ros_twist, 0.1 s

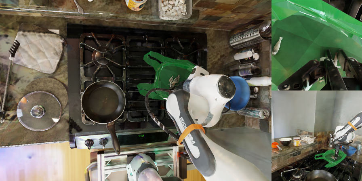R 454 -140 72, 0 0 -100, -30 95 0, 20. Camera 452 209 770, -1 -21 -98, 0 -98 21

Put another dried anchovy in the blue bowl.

twist: {linear: {x: -0.004, y: 0.003, z: 0.000}, angular: {x: 0.00, y: 0.00, z: 0.00}}
gripper: {position: 0.020}
